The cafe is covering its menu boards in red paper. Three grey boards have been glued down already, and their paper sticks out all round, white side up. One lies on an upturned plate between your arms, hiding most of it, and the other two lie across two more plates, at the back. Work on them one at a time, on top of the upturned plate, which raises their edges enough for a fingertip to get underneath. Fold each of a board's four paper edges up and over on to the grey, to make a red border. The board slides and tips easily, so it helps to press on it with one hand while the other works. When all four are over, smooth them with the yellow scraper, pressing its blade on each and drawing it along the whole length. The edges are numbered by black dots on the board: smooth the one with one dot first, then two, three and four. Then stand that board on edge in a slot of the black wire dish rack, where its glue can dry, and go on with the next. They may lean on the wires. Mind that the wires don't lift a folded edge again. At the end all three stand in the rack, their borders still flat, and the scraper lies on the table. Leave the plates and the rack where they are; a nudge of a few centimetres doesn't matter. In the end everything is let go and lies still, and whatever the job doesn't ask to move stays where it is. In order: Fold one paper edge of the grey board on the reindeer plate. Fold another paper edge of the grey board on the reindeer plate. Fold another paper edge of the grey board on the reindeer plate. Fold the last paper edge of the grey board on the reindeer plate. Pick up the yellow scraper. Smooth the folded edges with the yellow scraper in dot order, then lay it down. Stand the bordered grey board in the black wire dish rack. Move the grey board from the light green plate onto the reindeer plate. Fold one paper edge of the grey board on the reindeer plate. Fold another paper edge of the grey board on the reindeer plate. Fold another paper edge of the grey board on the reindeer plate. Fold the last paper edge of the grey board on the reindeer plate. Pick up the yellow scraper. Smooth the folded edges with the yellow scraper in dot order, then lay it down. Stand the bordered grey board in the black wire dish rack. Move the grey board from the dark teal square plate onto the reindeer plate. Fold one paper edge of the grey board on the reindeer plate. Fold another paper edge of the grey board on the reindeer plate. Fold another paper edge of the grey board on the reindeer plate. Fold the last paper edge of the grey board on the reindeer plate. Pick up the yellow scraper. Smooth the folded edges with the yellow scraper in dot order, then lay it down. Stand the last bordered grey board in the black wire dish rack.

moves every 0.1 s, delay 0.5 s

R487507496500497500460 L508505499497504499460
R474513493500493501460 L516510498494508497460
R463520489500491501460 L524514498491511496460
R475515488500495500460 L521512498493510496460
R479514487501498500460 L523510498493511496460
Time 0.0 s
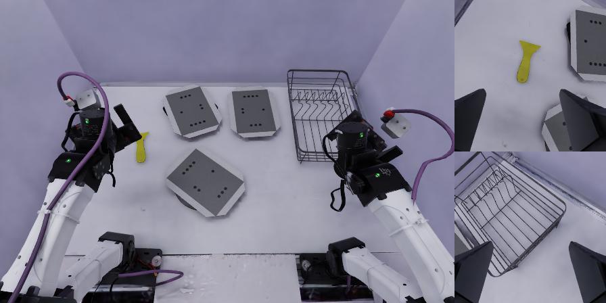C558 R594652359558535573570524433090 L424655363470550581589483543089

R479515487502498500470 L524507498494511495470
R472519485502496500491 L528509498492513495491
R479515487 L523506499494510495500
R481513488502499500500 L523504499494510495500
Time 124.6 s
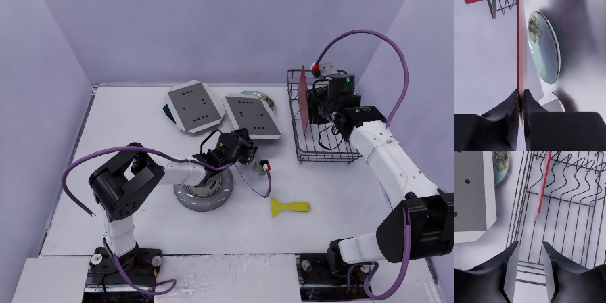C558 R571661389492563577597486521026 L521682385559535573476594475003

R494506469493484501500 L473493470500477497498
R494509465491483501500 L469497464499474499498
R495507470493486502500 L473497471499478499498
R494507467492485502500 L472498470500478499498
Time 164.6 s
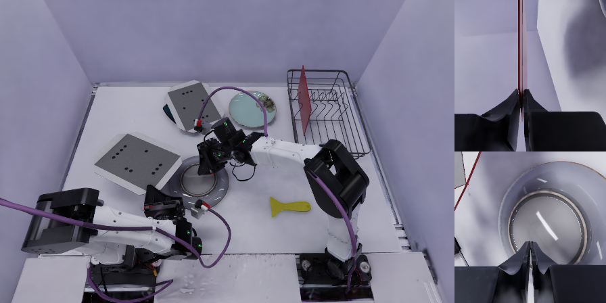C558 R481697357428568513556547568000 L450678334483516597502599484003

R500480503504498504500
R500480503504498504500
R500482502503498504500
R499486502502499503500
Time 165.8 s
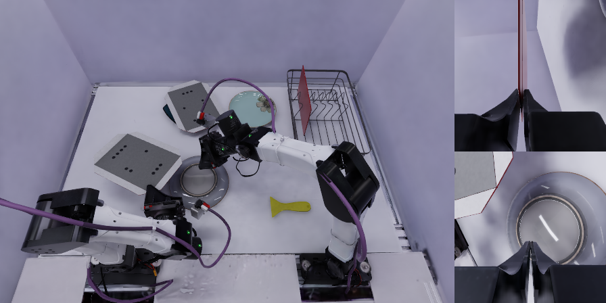C558 R482689358425564515554547570000 L450678334483516597502599484003

R500503500
R500503500
R500503500
R500503500
R500503500
R500503500
R500503500
R500503500
R500503500
R500503500
R509492500 L515502499500501500498
R518481501 L530505497500502499498
R525472502 L541507496500503499498
R530459502 L548509495500503496498
R529449501503498502500 L547510495499503494498
R527447499504497503500 L545510495499502493498
R519461496503496502500 L546511495499502493498
R512477494501496501500 L547511495499502494498
R505489492500496500500 L546512495499502495498
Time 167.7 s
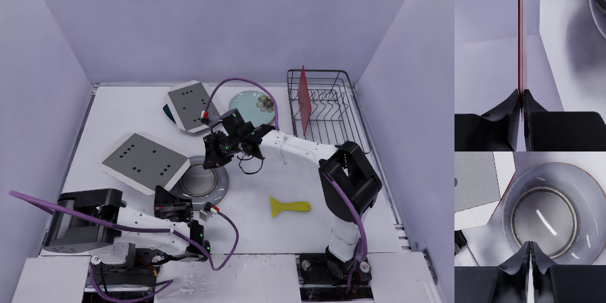C558 R486689359427567514557547567000 L458679334485515598496599484003

R503492493500497501500 L546513495499503495498
R501491495501497501500 L545514495499503496498
R501490497502498502500 L538513495499503497498
R501491498502498502500 L529517496499502497498
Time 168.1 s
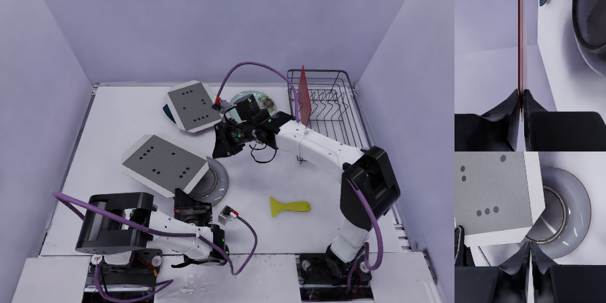C558 R493677361426565516556547568000 L472682333488515598497599485003

R500490499502499502500 L520520497499502498498
R500492499 L516521498
R501495500 L513520498499501497498
L511517498499500495498
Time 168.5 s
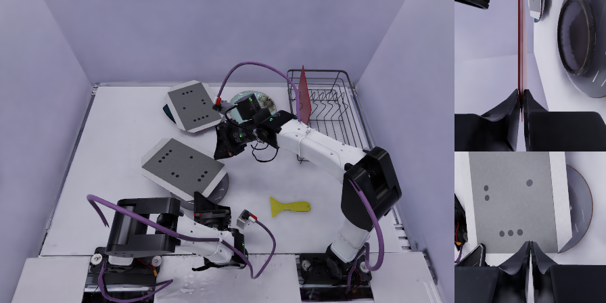C558 R494677360426566514555547569000 L486686332491515598499599484003

L509514499499500495498
R500502501 L508512499499500495498
R500502501 L507512499499500495498
L506512499499500495498
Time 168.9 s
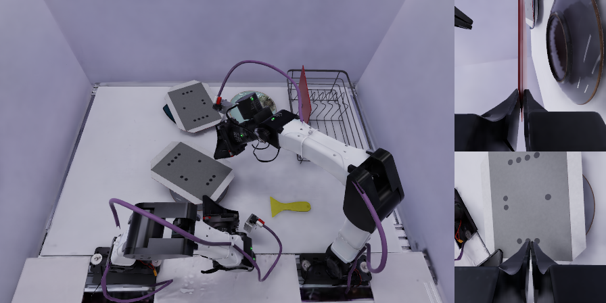C558 R494674359425565514554547570000 L490692332492515598496599484003

L506512499499500496498
L505510499499500496498
L504508499499500497498
L504505499
